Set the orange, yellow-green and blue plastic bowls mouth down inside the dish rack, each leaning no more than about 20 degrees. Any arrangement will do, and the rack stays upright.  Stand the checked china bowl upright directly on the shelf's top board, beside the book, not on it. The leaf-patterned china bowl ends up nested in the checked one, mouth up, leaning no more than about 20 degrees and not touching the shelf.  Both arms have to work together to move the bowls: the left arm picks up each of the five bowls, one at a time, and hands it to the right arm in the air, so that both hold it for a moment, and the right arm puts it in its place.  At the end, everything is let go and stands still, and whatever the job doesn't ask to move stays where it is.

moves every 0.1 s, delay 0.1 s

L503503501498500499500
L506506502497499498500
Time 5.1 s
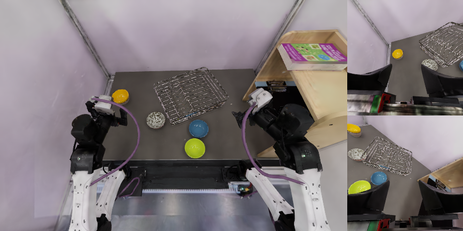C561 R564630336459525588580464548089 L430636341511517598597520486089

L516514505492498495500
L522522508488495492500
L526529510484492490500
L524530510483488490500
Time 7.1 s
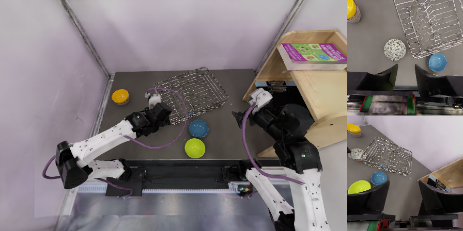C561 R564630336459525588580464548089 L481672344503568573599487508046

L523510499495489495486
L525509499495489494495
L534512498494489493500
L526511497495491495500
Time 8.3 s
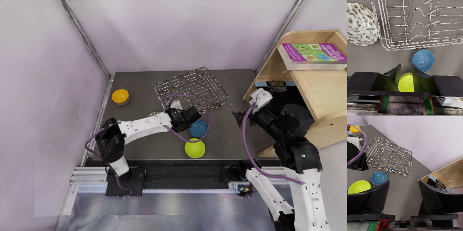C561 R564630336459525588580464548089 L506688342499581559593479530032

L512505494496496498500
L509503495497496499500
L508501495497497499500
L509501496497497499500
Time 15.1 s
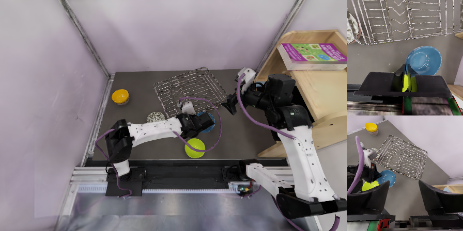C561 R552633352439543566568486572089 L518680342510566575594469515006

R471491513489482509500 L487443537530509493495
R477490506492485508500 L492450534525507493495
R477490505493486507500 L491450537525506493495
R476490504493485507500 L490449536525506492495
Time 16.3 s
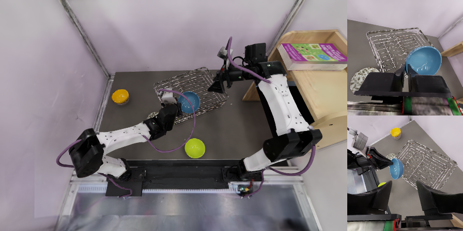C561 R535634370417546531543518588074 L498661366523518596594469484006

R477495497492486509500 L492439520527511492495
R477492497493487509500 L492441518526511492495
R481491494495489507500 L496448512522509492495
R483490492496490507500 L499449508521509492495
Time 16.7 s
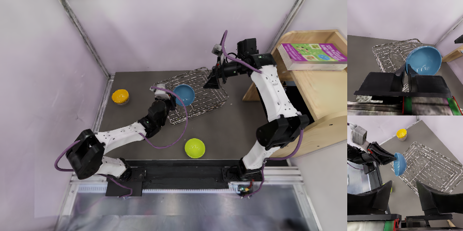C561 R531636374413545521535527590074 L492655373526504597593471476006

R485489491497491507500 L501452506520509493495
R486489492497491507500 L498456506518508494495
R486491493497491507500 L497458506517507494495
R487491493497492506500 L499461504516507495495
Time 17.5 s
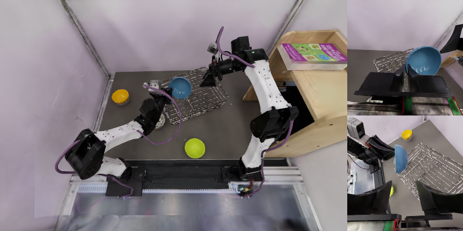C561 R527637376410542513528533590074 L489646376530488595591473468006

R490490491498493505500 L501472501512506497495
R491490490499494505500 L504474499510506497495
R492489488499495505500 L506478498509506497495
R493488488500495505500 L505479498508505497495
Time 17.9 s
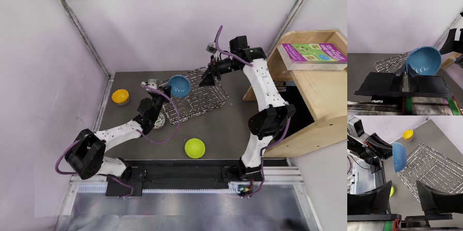C561 R526637376410541511527535590074 L488644377531485594590473466006

R493489488500495505500 L504479498508505497495
R493489489500495505500 L504480498508505497495
R494490490500496504500 L504482498507504498495
R496491492500497503500 L503485499506503498495
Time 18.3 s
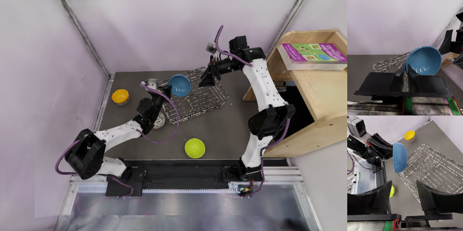C561 R525636375408539508523536590074 L489642377534481592589473462006

R499493495 L502490499504502499495
R500494497 L501494500
R501496499 L500498501
R501497500
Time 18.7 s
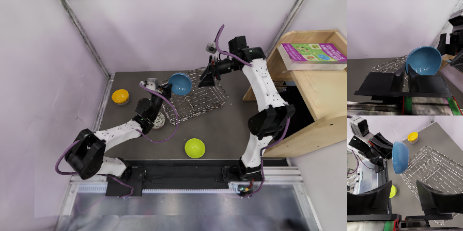C561 R524635374407537506521537590074 L489639377536477590587474459006

R501497500
R501498500
hold
hold
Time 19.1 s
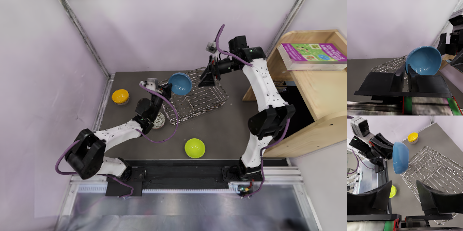C561 R524635374407537506521537591074 L489639377536477591587474459006

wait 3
R497500500501501499500
R493502499
R481507500502502498500
R471513500501503497500
R467518505500504497500
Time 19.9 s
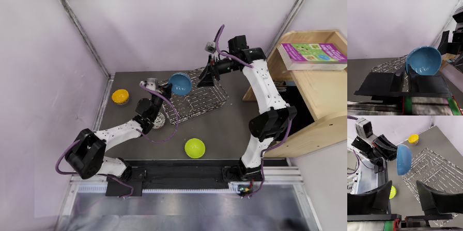C561 R520634371407537506519534592074 L489639377536477591587474459006

R470518510500505498500
R476517515500506498500
R483515515500506498500
R486512513500506498500
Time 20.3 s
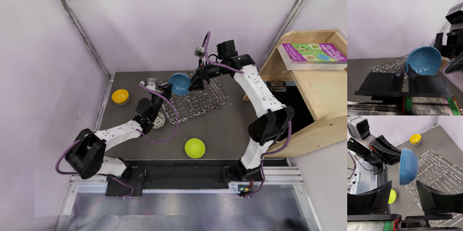C561 R511637371407537506519533593074 L490639377536477591588474459006

R488513512499505498500
R489514510498505498500
R490514510498504498500 L500498500
R490516509498504498500
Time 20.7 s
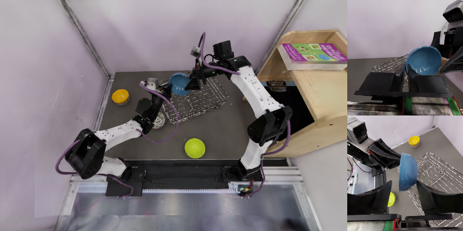C561 R508637372407537508520531593074 L490639377536477591588474459006

R493515509497504498500
R493517509497504498500
R493516509497504498500
R494516509497504497500
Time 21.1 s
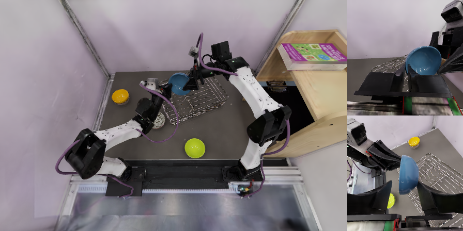C561 R506638372407536508520531593074 L490639377536477591588474459006

R495516508497504497500
R497516508497504497500
R498515509497504498500
R498515509497503498500
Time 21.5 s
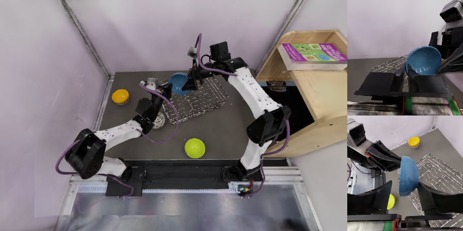C561 R505638372407537509521531593074 L490639377536477591588474459006

R498516508497503498500
R498514507497503498500
R498513506497502498500
R498510505498501498500
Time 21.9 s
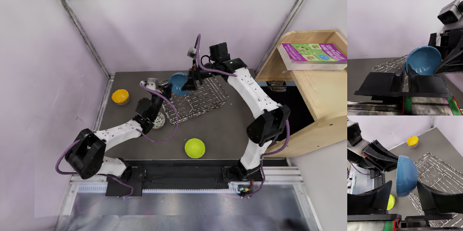C561 R505640373408538510524532592074 L490639377536477591588474459006

R499507503
R499504502
hold
R500497499
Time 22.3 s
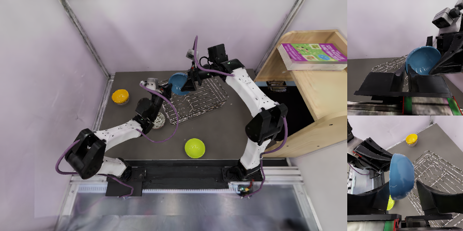C561 R505642374409540510525533591074 L490639377536477591588474459006

R500497499
R500497499
R500496499
R500497499
R500497499
R500498499
hold
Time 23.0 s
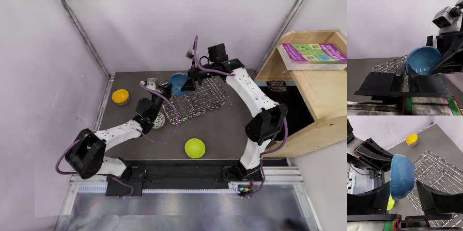C561 R505642374409539510525533591074 L490639377536477591588474459006

hold
hold
hold
R500499500500500501460
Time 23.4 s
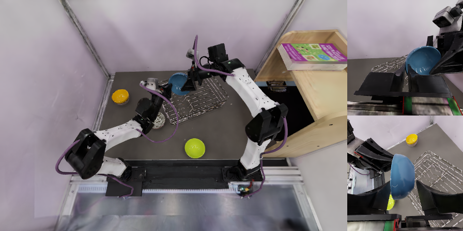C561 R505642374409540510525533591074 L490639377536477591588474459006

R500499500500500501460
R500499500500500501460
R499498497500499501466
R499499497500499501467
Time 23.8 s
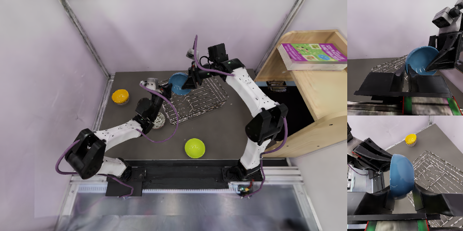C561 R505642375409540511526532591043 L490639377536477591587474459006

R499499497499499501467
R499499497
R499499497
R499499497
R500499498
R499499498
R499499498
R500499498
R500499498
R500499498
R500499498
R500499498
R499499498
R499499498
R500499498
R500499498
R500499498
R499499498
R500499498
R500499498
R500499498
R499499498
R500499498
R500499498
R499499498
R499499498
L500501500499500500526
L500501500499500500526
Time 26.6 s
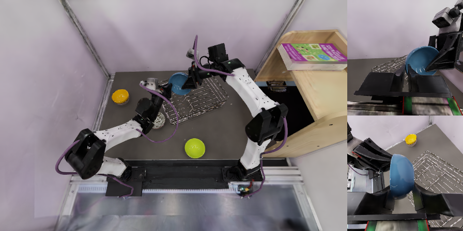C561 R505642375409539511525533591042 L490639377536477591587474459009

L500501500499499500522
R503504507502504497468
R504506510503505496468
R504505510503505496468
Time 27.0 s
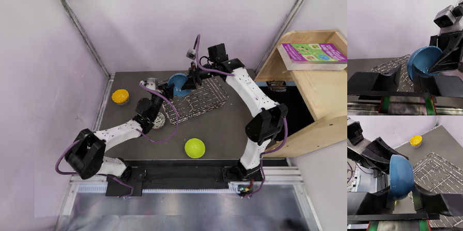C561 R504641372407536505519536591041 L489639377535477591588474459031

R504505510503505496490
R503504510503505496490 L497499497
R503504509503505496490 L495498493
R504505510504504496490 L492495483
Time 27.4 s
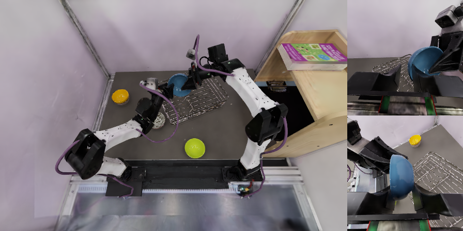C561 R504641373408538507522535591041 L488639377534478592588473461031

R504505509505503497490 L490494474501502501500
R507508513510502496490 L492502465499504504500
R510512518514501494490 L496511461497506508500
R515516526521501491490 L505524461495509513500
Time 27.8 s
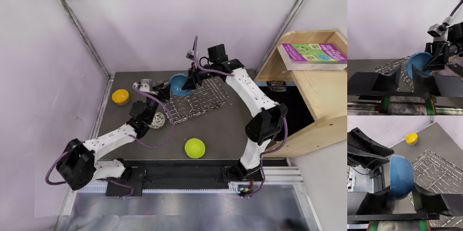C561 R505644375410542511526531592041 L485632368534474590587473459031

R519518532526501490490 L512534462493511516500
R522522537528500488490 L520543463491513520500
R525523541529501487490 L525549463491514523500
R521511534524501491490 L520543473492511519500
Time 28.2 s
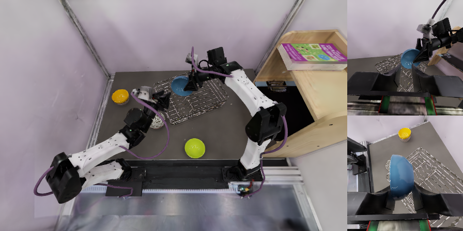C561 R509651381414548519527510596041 L488635357544481588586480452031

R520513535524501491490 L520545474493512520500
R520514534524500490490 L521546472493513521500
R518511531521500491490 L520541474494512518500
R520510534523500491490 L523542469494514519500
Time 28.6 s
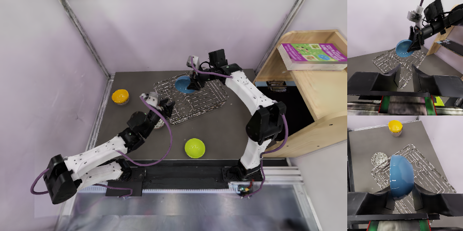C561 R514656388419551528527491596041 L493642349554493584583490445031

R521510536524501490490 L522543469494515520500
R519511532521501491490 L520539472495514518500
R520511534521501490490 L521539470495515519500
R521509537523501489490 L522538469495515519500
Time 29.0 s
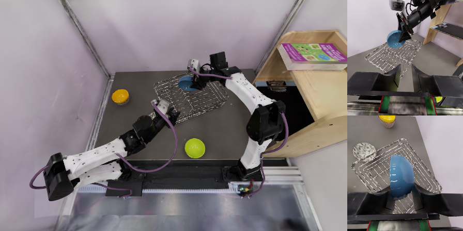C561 R518660394423553536525474593041 L498650342563506578578500437031

R519508534521501491490 L520532471495514517500
R521513535521501490490 L522532470495515517500
R522515537522501489490 L523531470495515518500
R519512534520500490490 L521527473496514515500
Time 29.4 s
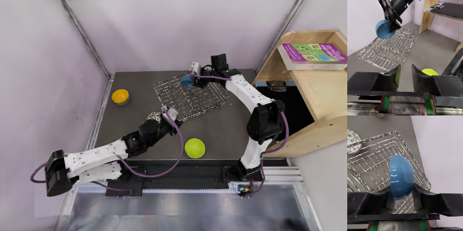C561 R522662400427552544522456587041 L503658334569520569569508428031

R521514536520501489490 L522530470496515516500
R521515538521501488490 L521531468495515517500
R520515534518501490490 L520526471496514514500
R521517536519501489490 L520527469495514516500
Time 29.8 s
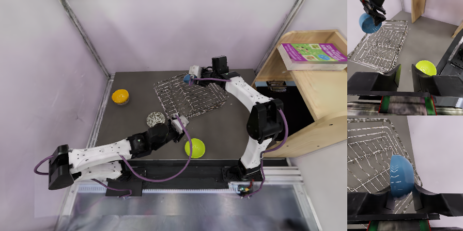C561 R526666407431551552516441579041 L510665325573533559558515420031

R522517537521501488490 L519530468495515517500
R520513533519501490490 L518526471496513515500
R522514534520501489490 L518529468495514515500
R523513536521502488490 L516532467495515516500
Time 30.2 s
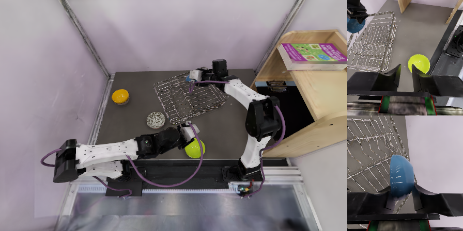C561 R529670413435549559510430570041 L514672318574546550547519414031

R521510533520502489490 L515527470495513514500
R522511533520502489490 L516528468495514515500
R521510532520502489490 L514527469495514515500
R521508531520501490490 L515526469495514514500
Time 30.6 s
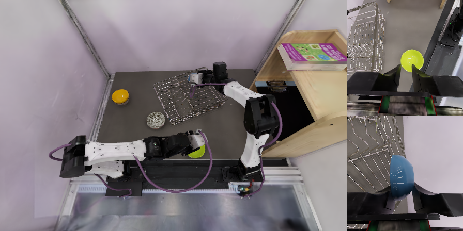C561 R533674420440545566503419559041 L519678310571557540534521409031

R518506525515502492490 L509522476496511511500
R517505522514502493490 L507520479496509510500
R516503520513502493490 L506517481496508508500
R515504519512502494490 L508516481497508508500
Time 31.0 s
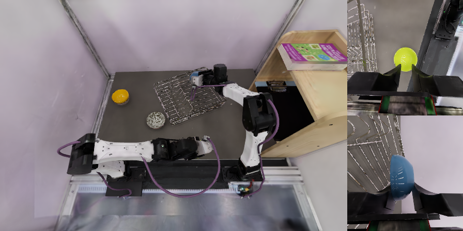C561 R536675424442541570498413549041 L522682305568565534525522406031

R516507518510502494490 L507516482497508507500
R515508517509502495490 L505516483497508507500
R514507515508502495490 L504513486497507505500
R514506514508502496490 L505513486497506505500
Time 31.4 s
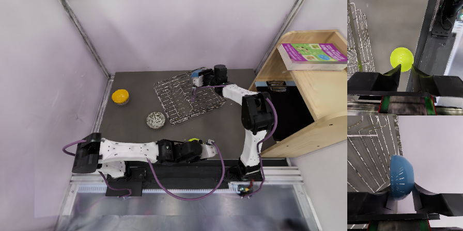C561 R537676427443539573495410544041 L523685302566569530520522405031

R514507513507502496490 L505512486497506505500
R514507513507502496490 L506513485497507505500
R514507512506503496490 L504512487497506504500
R512506510505503497490 L502510489497505504500
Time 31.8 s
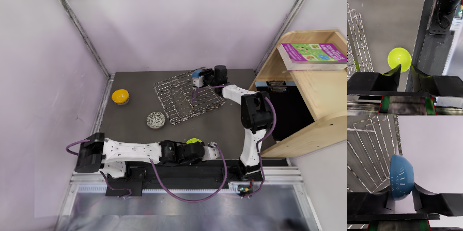C561 R538676429444537574493409540041 L524686300565571528517522404031

R511505509504502498490 L502508491497504503500
R511505508504502498490 L503507492498504502500
R510506508503502498490 L502508492498504502500
R509506507502502498490 L502509492498504502500
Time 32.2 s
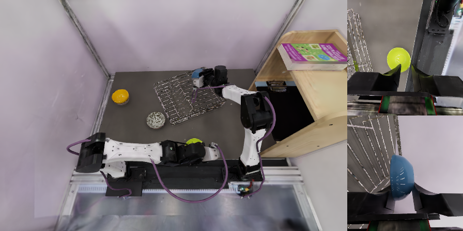C561 R539677430445536575492408538041 L524686299564572527516521404031

R506504504 L501508493498503502500
R502500502 L501505495
R500496501 L501501498
R499497500
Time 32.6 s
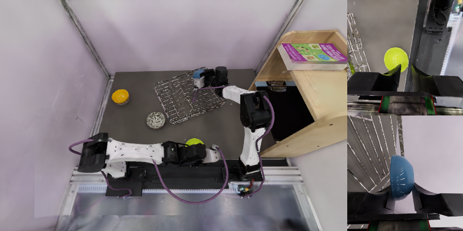C561 R541678431447536576491408537041 L525688297564573524513520403031

R500498500
R500498500
R499498500
hold
hold
hold
hold
R500498500
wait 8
R499498500
R500498500
R500497500
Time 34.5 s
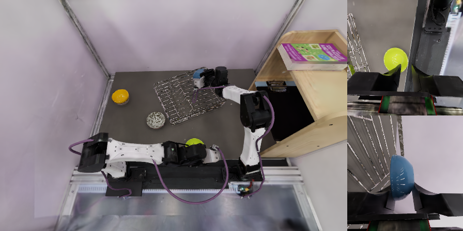C561 R541679431447536576491408538041 L525688297564573523513520403031

R499501501 L500504500
R498504501501500501490 L500507501
R498513502 L501516502
R497521503502501501490 L502523503
R496531504 L502530503
R497540502 L500532504
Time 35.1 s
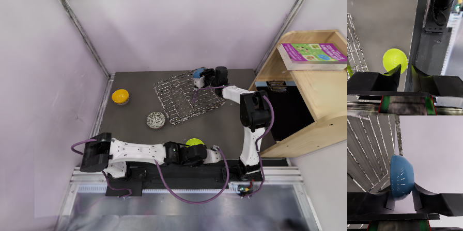C561 R541679432446533578492406534041 L526692297563574523513520403031

R498541500 L500527504
R499536499 L500519505
R498528500 L500514504
R498524501 L499513503
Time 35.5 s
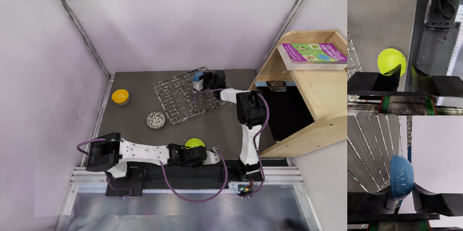C561 R541687433447534577491407535041 L526698298563574523512520403031

R498524500 L498513503
R499524501 L496513502
R499523501 L495512502
R499520502 L495511502
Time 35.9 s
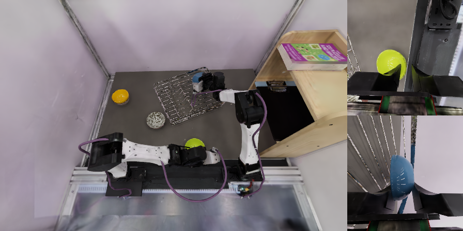C561 R541690433447534577491407535041 L527700299564573523512520403031

R498518502 L495509502
R498514502 L495509502
R497510502 L494509502
R497508502 L494509501
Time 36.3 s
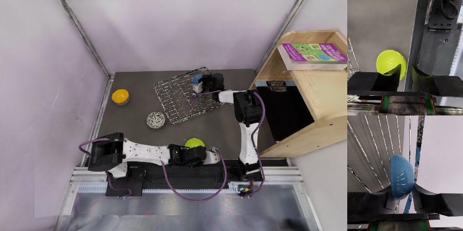C561 R540693433447536577491407537041 L527700299564573523513520403031

R497506502 L495507501
R498507502 L498503500
R498507502
R498507501
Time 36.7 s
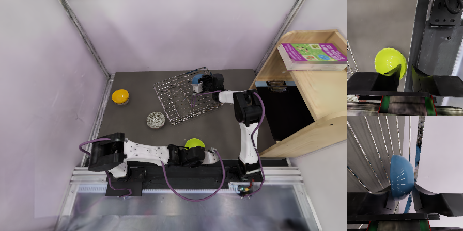C561 R540694434447535577491407536041 L526702299564573523513520403031

R499503501
hold
R500497501
R499498500
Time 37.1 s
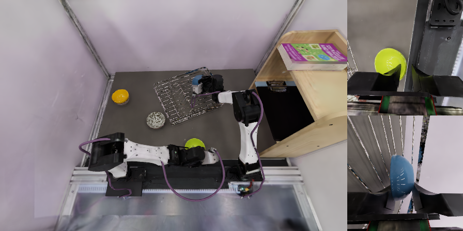C561 R541695434447535578491407536041 L526702299564573523513520403031

hold
hold
hold
R499499500500500501514 L499500500500500500469
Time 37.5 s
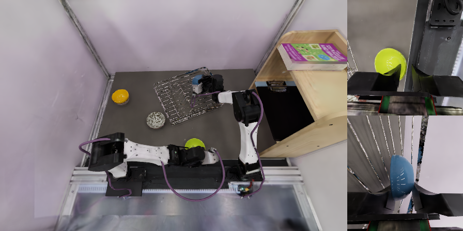C561 R541695434447535578492407536041 L526702299564573523513520403031

R499499500500500500513 L499500500500500500469
R499499500500500500513 L499500500500500500481
hold
R500502499
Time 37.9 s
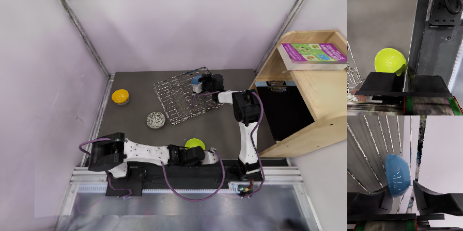C561 R541695434447534578493407535054 L526702299564573523513520403005

R500502499
R500502499
R501502496498500500520 L500498500
R501502494498500499520 L500497500
R503502487496500498514 L500493500
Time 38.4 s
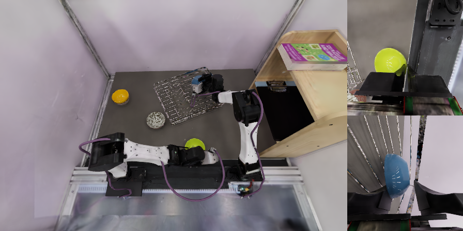C561 R541695434447534578493407535073 L526702299564573523513520403005

R505502480495500497500 L500488500
R508501471492500496500 L500483500
R509497465492500495500 L500477500
R510488466493499494500 L502471501
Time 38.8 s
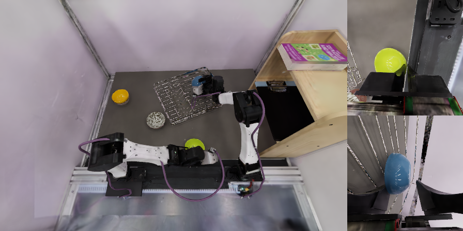C561 R542697429449540576491409541073 L524702299562575523512520403005

R510485467494499494500 L506465502
R509477469494499497500 L509455506498499494496
R509472468494499501500 L509449509496498492496
R507462468494499507500 L508443516491496490496
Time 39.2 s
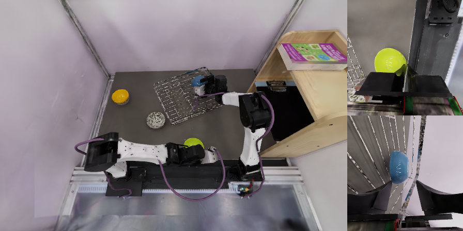C561 R544689422449543575490411544073 L524696300562576521512518402005

R505455468493499514500 L507439521487495489496
R501456465491498520500 L506439525483493487496
R500462463489498525500 L505441525480493486496
R500471461487498527500 L503446523478494485496
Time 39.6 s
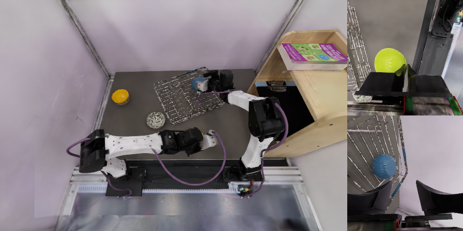C561 R544670416444534575503410543073 L524682310567572518522504403005

R498476460486498528500 L503448521476495484496
R497478460487498529500 L504449521476495483496
R497476459488498529500 L504448521476495482496
R498474460490498530500 L505448521476496481496
